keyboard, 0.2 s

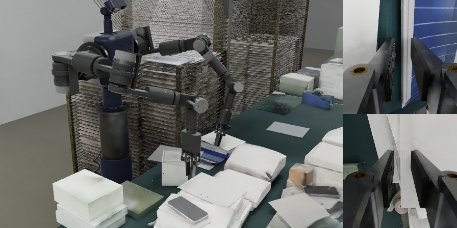R 83 793 1424, 0 100 0, 75 0 -66, 18. L 265 899 1967, -28 89 -36, -54 -46 -70, 16. Camera 951, 0 34 94, 100 0 0

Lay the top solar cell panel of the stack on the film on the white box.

L> f1 z2
